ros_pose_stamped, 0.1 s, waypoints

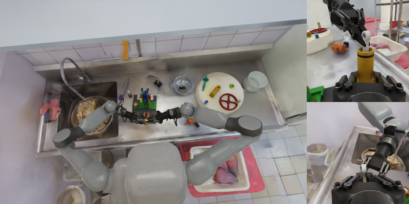R 334 -4 180, -4 88 -47, 98 12 14, 10. L 344 5 107, -35 -86 -38, -91 41 -8, 38. Camera 75 -44 1285, 34 -2 -94, -10 -100 -2
right_pose: {position: {x: 0.3340, y: -0.0043, z: 0.1801}, orientation: {x: -0.541, y: -0.665, z: -0.382, w: 0.344}}
right_gripper: {position: 0.0100}
left_pose: {position: {x: 0.3440, y: 0.0051, z: 0.1071}, orientation: {x: 0.431, y: -0.709, z: 0.330, w: 0.451}}
left_gripper: {position: 0.0378}

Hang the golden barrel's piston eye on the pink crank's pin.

right_pose: {position: {x: 0.3340, y: -0.0043, z: 0.1781}, orientation: {x: -0.542, y: -0.666, z: -0.381, w: 0.343}}
right_gripper: {position: 0.0241}
left_pose: {position: {x: 0.3444, y: 0.0055, z: 0.1067}, orientation: {x: 0.434, y: -0.706, z: 0.333, w: 0.450}}
left_gripper: {position: 0.0000}
